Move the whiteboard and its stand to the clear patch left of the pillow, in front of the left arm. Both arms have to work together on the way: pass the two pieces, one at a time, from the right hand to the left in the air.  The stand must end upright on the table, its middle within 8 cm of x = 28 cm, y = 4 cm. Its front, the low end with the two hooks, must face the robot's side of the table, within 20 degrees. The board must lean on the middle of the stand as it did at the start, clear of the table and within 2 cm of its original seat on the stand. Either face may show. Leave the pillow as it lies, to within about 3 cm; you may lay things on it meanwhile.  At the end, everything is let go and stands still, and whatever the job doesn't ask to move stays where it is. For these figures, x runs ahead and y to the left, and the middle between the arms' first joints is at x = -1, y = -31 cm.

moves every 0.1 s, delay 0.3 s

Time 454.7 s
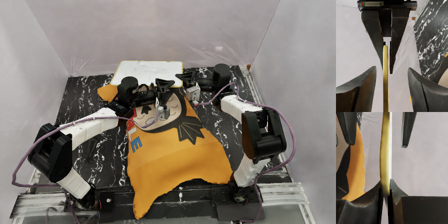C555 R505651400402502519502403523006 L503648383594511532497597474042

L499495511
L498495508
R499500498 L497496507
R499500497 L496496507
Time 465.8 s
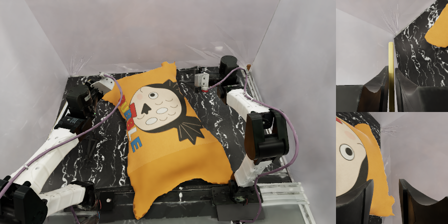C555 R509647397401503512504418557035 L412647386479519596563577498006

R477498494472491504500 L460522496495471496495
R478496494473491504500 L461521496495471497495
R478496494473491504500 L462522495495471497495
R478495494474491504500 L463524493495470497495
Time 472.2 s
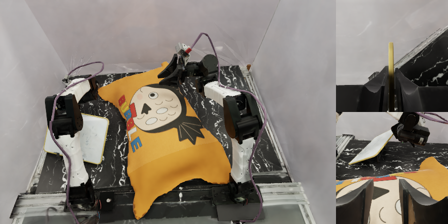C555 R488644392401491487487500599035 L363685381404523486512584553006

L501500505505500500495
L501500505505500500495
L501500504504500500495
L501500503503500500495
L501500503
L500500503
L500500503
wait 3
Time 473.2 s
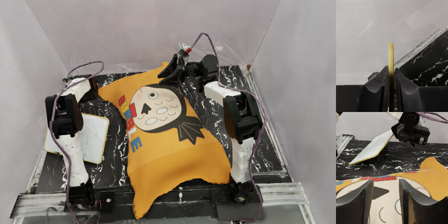C555 R488644392401491487487500599035 L363685382404523486512583554006

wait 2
L500501501502500500531
L500501501502500500531
L500500499500500500527
L500498494494500499500
L500498492493500499500
L500498492492500499500
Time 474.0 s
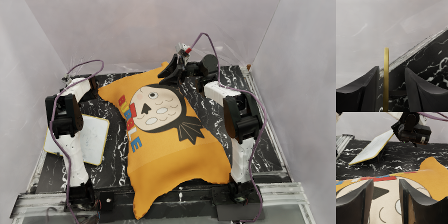C555 R488644392401491487487500599035 L363686384403523488511579560034

L500498493493500499500
L502493502495505503500
L504488513498509506500
L505481521500513509500
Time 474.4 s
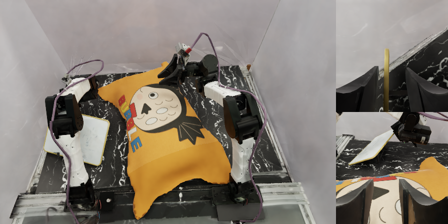C555 R488644392401491487487500599035 L363686384403523488511579561036

L506470527504515511500
L504447525508511509500
L501430522509507507500
L502424510508510505500
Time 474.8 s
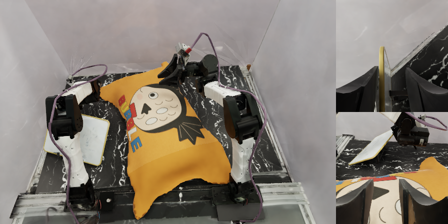C555 R488644392401491487487500599035 L364687384402520494514585551036

L504426496506514503500
L507434487504520502500
L509440487505525501500
L507459498505521500500
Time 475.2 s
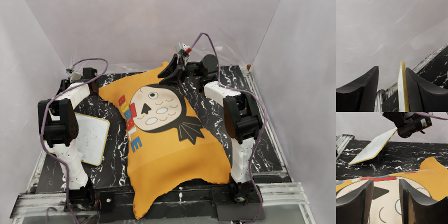C555 R488644392401491487487500599035 L365674390401515503514584553036

L505477507504516500500
L503491514503510499500
L502503513500508499500
L502505511501506499500
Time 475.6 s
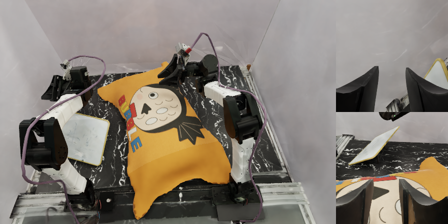C555 R488644392401491487487500599035 L367655381402512519520583552036

L502505510501506499500
L502504508502505499500
L502504506502503499500
L501502504
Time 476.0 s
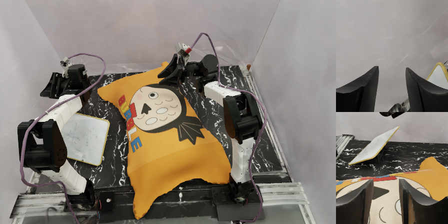C555 R488644392401491487487500599035 L367653383403512523522583551036

L501500502
hold
hold
hold
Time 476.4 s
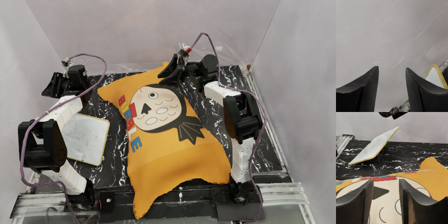C555 R488644392401491487487500599035 L367654385404512527525582551036

L498512506498492498500
L496523513496485497500
L494533519495479496500
L493537514494476496500
L493525498494480498500
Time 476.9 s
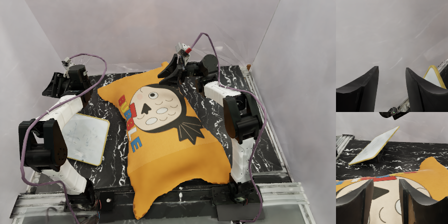C555 R488644392401491487487500599035 L367655386404513525525582552036

L494521486495483500500
L493516480496486502500
L492515479496489503500
L492508481497492504500
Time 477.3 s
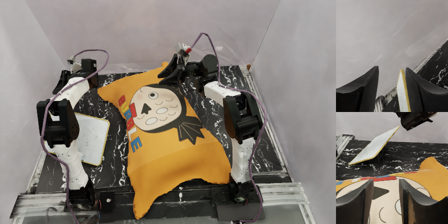C555 R488644392401491487487500599035 L367668397403521511523582552036

L492502486499494505500
L492497489501495505500
L492497491501496505500
L492499491499496505500
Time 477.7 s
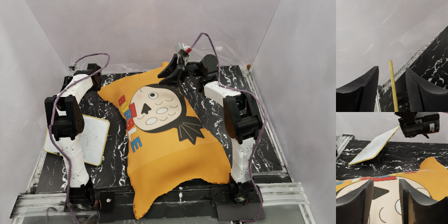C555 R488644392401491487487500599035 L368676395403524503522584550036

L492502490498497506500
L492504491497497506500
L492504491497497506500
L492498493499497505500
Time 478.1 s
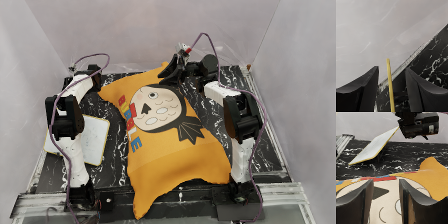C555 R488644392401491487487500599035 L368677394403524502521582553036

L492495493499497505500
L492494493499497506500
L492494493499497506500
L492494493499497506500
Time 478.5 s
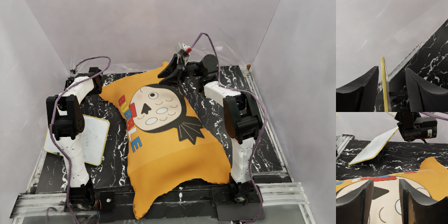C555 R488644392401491487487500599035 L368681394403524501521583552036

L492493492498497505500
L492493493498497505500
L494495495498498504500
L497496496498499502500
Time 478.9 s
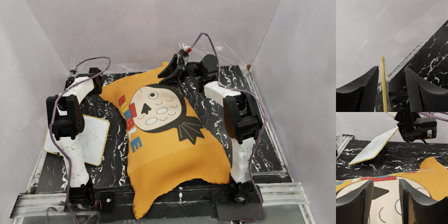C555 R488644392401491487487500599035 L367681393403523501520583552036

L500498498
hold
hold
hold
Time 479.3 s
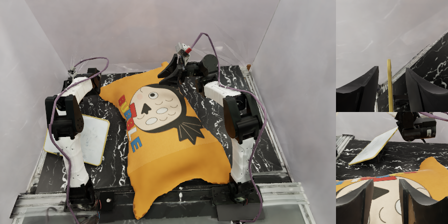C555 R488644392401491487487500599035 L365679392402519498515584553036

L501500501
L501500502
L501500502
L501500502
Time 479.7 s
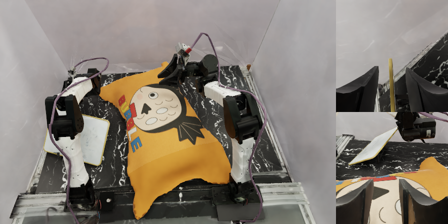C555 R488644392401491487487500599035 L365679391402519498515585551036

L501500502
L501500502
L499504496
L497507490501499499500
L495510486500498498500
L494506485501497498500
L493501487503497498500
L495500488503498498500
L496500488502498498500
L496498488503498497500
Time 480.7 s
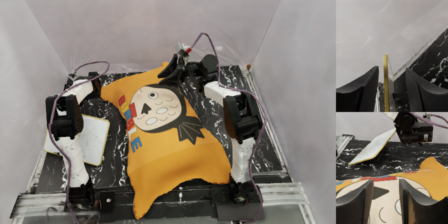C555 R488644392401491487487500599035 L365683389402519497515586550036

L496496489504498497500
L495497487503498497500
L496496488503498497500
L497493490504499497500
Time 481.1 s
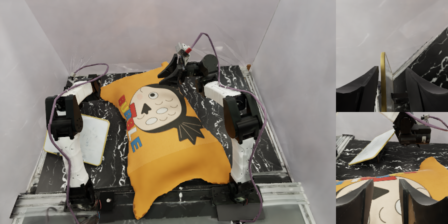C555 R488644392401491487487500599035 L364685387402519495514586549036

L498491493505499497500
L498490494504499497500
L498490496505499498500
L498490496504499498500
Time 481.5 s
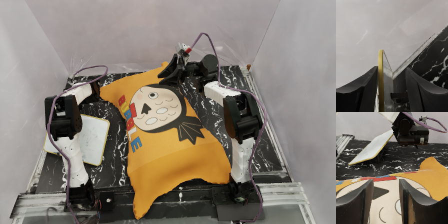C555 R488644392401491487487500599035 L363687385402519494514587548036

L498490497505500498500
L498491497504500498500
L499493497503500498500
L500498500
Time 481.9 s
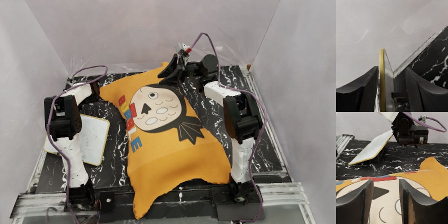C555 R488644392401491487487500599035 L363686384402520493514586549036

L501504501
L501505501
L501504501
L500504501
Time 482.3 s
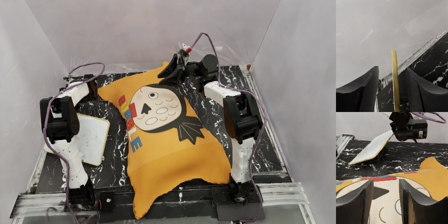C555 R488644392401491487487500599035 L363683383403522494515583553036

L500504501
L500504501
L500504500
L500504500
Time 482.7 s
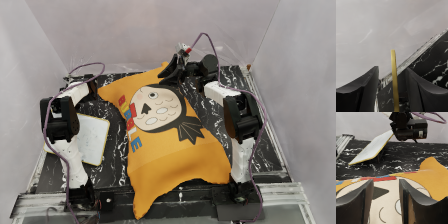C555 R488644392401491487487500599035 L363683383403522494516583553036

L500504500
L500504500498500501465
L500503500498500501465
L500503499498500501476
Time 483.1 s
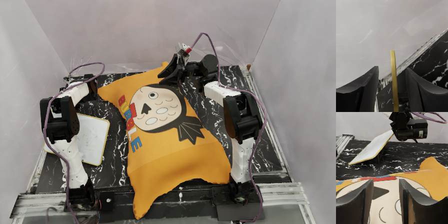C555 R488644392401491487487500599035 L363683383403522494516583553036

L500500499498500500495
L501500498498500500495
L501500498499500500495
hold
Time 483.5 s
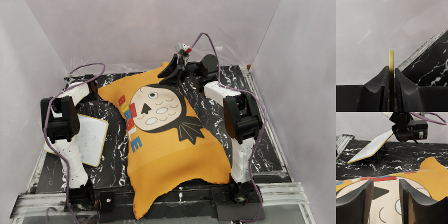C555 R488644392401491487487500599035 L363684384403522494515583553006

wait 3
L501497503
L502494507
L503489510
L502485511501499499495
L498478505505497499495
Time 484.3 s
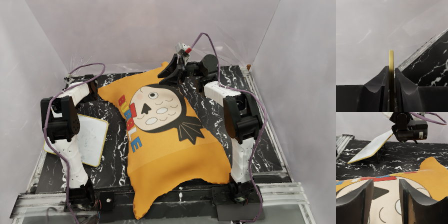C555 R488644392401491487487500599035 L363684384403522494515583553006

L495473499507495499495
L492470492507494499495
L491470490507493499495
L488471487507492499495
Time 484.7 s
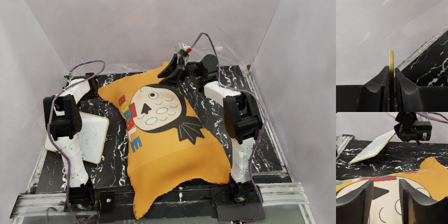C555 R488644392401491487487500599035 L363684386403522492515584553006

L486472485507491498495
L486473484508491498495
L487473484508491498495
L491478488506493499495
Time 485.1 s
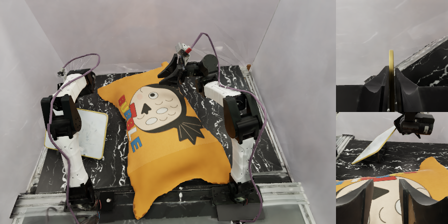C555 R488644392401491487487500599035 L361677385404524488512578561006

L495483492503496499495
L498488494
L499490496
L499489497
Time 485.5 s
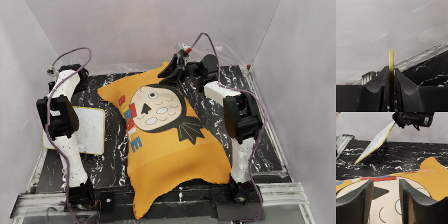C555 R488644392401491487487500599035 L358673382405527483508573568006

L499489497
L499490498
L499492498
L499494499
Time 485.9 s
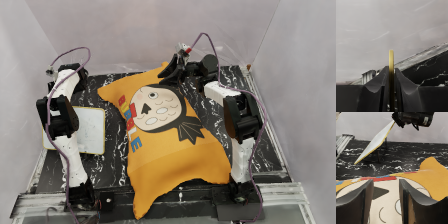C555 R488644392401491487487500599035 L358672381406527482508573568006

L499495499
L499496499
L499497499
L499497500
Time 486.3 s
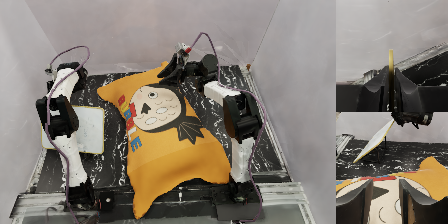C555 R488644392401491487487500599035 L358671381406527481508573568006

L500497500
L500497500
L500497500
L500498500
L500498500
L500498500
L500498500
L500498500
